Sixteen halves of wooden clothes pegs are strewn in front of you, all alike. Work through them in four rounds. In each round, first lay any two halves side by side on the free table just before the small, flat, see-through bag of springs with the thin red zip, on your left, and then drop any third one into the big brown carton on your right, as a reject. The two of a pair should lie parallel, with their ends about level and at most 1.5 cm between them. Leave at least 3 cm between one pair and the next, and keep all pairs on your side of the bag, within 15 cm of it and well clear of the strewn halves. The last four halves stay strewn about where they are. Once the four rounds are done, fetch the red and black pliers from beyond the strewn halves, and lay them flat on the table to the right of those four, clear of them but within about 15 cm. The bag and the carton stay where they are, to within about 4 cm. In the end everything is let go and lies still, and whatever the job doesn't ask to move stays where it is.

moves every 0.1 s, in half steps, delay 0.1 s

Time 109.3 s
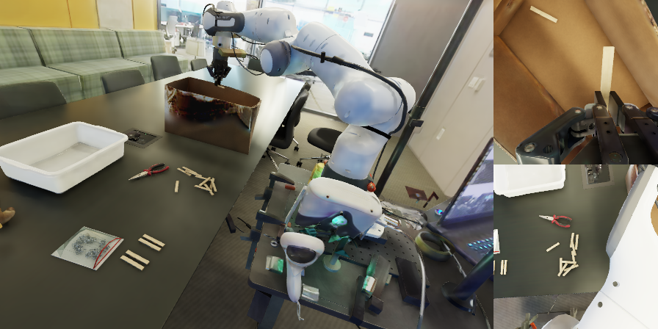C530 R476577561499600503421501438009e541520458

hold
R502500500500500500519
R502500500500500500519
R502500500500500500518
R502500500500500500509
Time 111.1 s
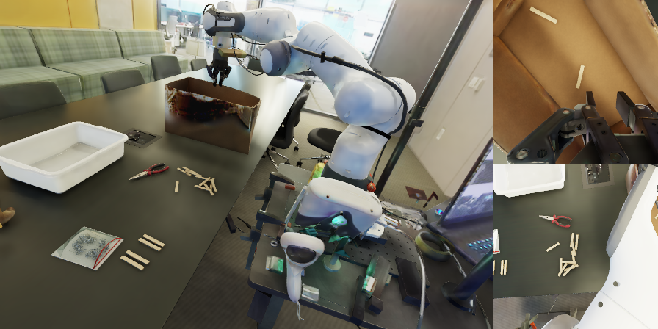C530 R476577561499600503421501438027e541520458

hold
hold
hold
hold
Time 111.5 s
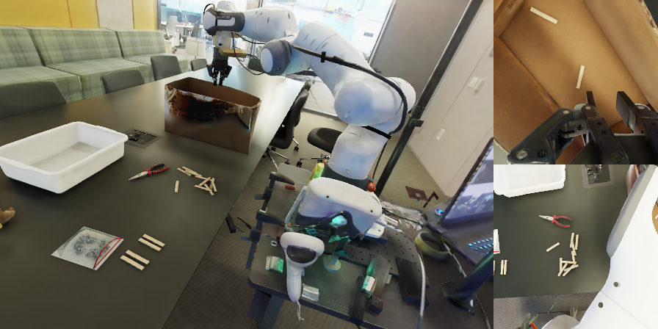C530 R476577561499600503421501438027e541518458

hold
R493500489
R494500485
R494498466498502499500
R494494435495504497500e484370444
R493492411495506497500
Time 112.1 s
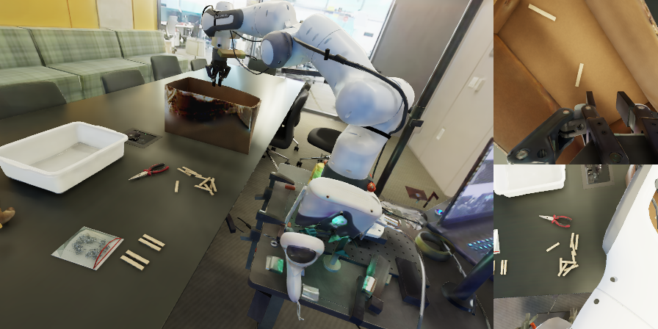C530 R475578560499600504421502438027e539511455

R494494407495506497500
R495494394495508497500
R498496389497510497500
R499498387498512499500
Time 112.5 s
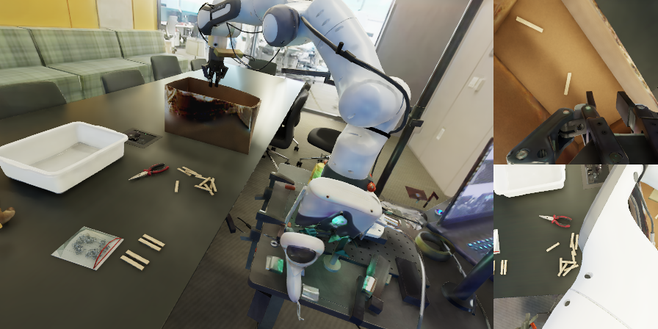C530 R472577549499600502420501439027e537496447

R502498409500510498500
R501502411500510498500
R498504410501510498500
R495508404503512497500
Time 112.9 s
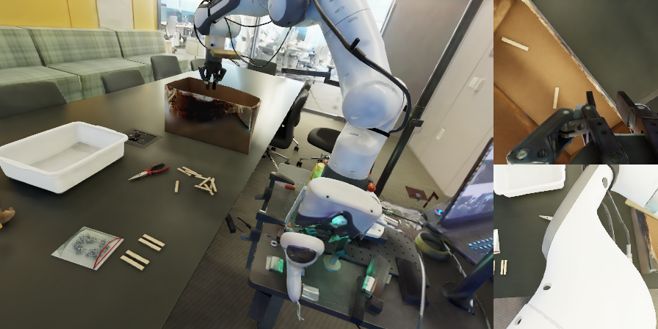C530 R470577536499600500418499443027e538484438

R496506423503508495500
R496512423503510495500
R494518423505510497500
R493524419505512497500
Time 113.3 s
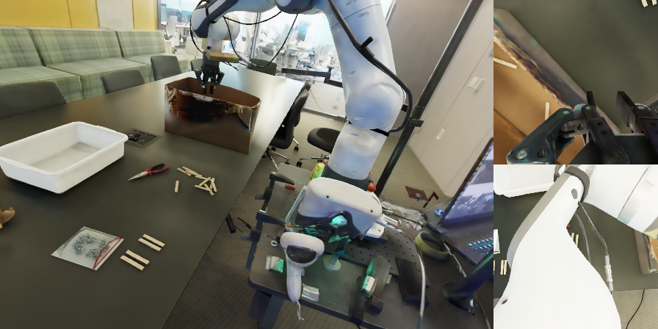C530 R469579524499600499416498446027e538478432

R494518435505510497500
R492522434505510497500
R490528434505510497500
R489536429505512497500
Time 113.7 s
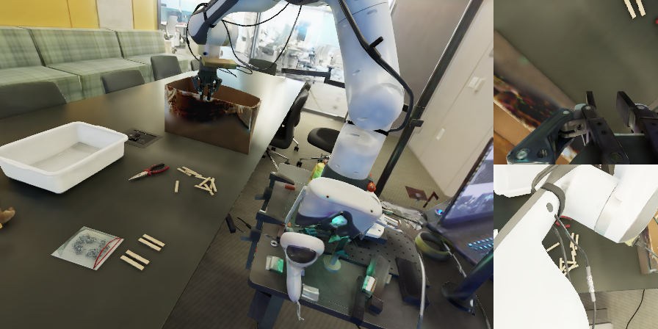C530 R467584512499600499413498450027e539473426

R491528445505510497500
R488530443505510497500
R486532442505510497500
R484536434505512497500
